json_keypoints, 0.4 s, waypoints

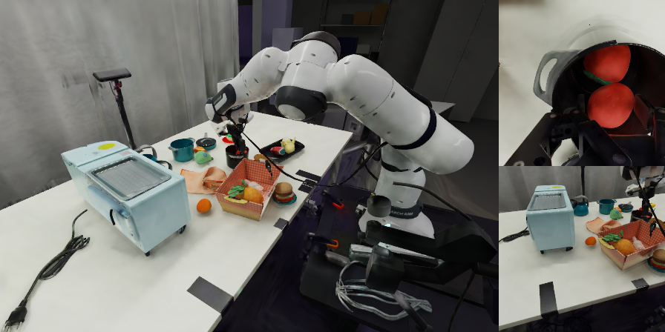R 619 -205 63, -12 -11 -99, 71 -70 -1, 59. Camera 163 689 598, 36 -78 -52, -91 -42 0
{"arm": {"points": [633.3, -192.0, 181.1, 591.1, -177.6, 62.9, 647.5, -232.9, 62.4]}}

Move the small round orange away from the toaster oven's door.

{"arm": {"points": [632.5, -179.6, 235.6, 590.2, -166.2, 117.5, 646.8, -220.4, 117.0]}}
